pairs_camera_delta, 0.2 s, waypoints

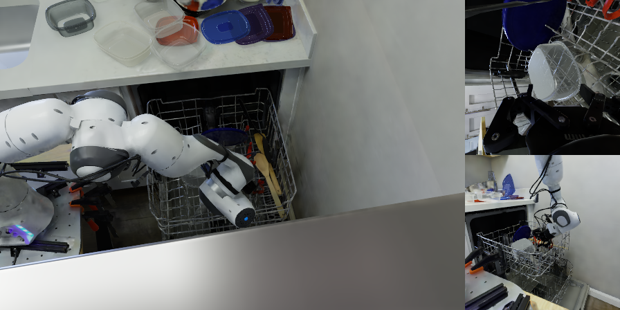R -83 75 1352, -35 -32 88, 47 75 46, 88. Camera 903, 0 -55 -83

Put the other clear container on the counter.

position x=+2 y=+15 z=+25 rotation rx=-0.3 ry=-0.9 rz=+0.1 grip=-1
